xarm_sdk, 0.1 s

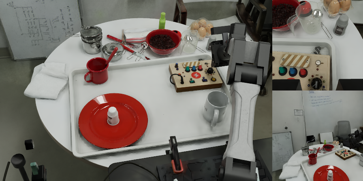R 594 -216 85, 71 6 -70, 4 -100 -4, 16. Camera -277 288 947, 67 -13 -73, -20 -98 0
arm.set_servo_cartesian([594.1, -216.2, 84.8, -176.8, -45.4, 0.2])
arm.set_gripper_position(187)

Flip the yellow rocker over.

arm.set_servo_cartesian([576.5, -214.0, 96.8, -177.7, -38.0, -11.3])
arm.set_gripper_position(85)
